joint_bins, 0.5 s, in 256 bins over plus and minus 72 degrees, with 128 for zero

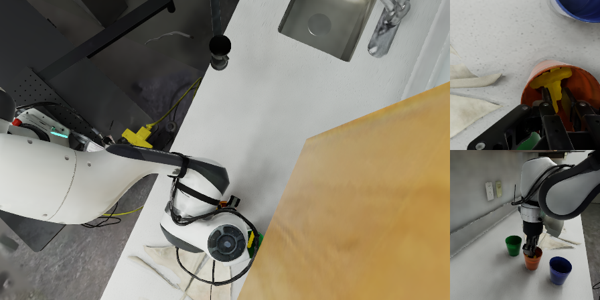R joints 38 23 -15 -111 8 133 3, 564 251 60, -2 0 -100, -28 96 1, 19. Camera 480 344 966, -5 5 -100, 74 68 0

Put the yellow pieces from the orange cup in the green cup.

128 129 128 129 129 127 128 55
